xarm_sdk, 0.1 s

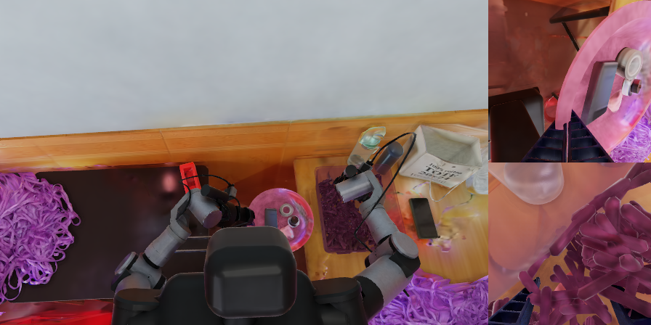R 451 -453 -1, 33 -25 -91, -62 -78 -1, 77. L 313 -56 81, 5 -56 -83, 7 -82 56, 4. Camera -15 -10 1331, 42 -2 -91, -5 -100 0
right.set_servo_cartesian([450.6, -453.3, -1.2, -179.3, -24.7, -38.6])
right.set_gripper_position(637)
left.set_servo_cartesian([312.8, -55.9, 81.2, 145.9, -0.1, 5.2])
left.set_gripper_position(33)

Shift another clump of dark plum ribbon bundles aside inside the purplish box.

right.set_gripper_position(612)
left.set_servo_cartesian([312.7, -55.7, 80.9, 145.8, -0.2, 5.2])
left.set_gripper_position(0)
